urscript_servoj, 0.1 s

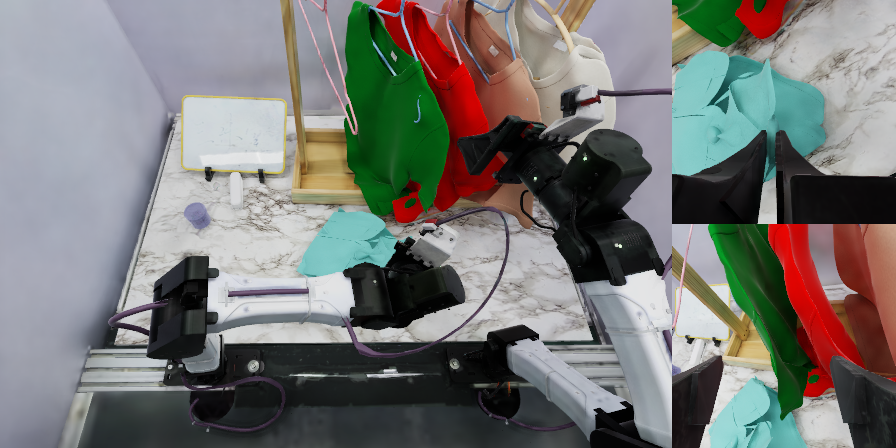R joints 12 50 66 -23 -3 20, 299 -219 392, 96 26 -13, 20 -92 -34, 90. L joints -83 99 79 -29 -47 -28, 170 -100 190, 79 -35 -51, -49 -85 -18, 9. Camera -112 42 847, 49 -1 -87, -1 -100 0
servoj([0.2099, 0.8760, 1.1532, -0.3929, -0.0579, 0.3417]) # right
rq_move(0) # right
servoj([-1.4413, 1.7320, 1.3873, -0.5007, -0.8263, -0.4878]) # left
rq_move(229) # left

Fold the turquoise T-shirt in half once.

servoj([-1.4896, 1.8525, 1.4319, -0.5114, -0.9451, -0.5908]) # left
rq_move(238) # left
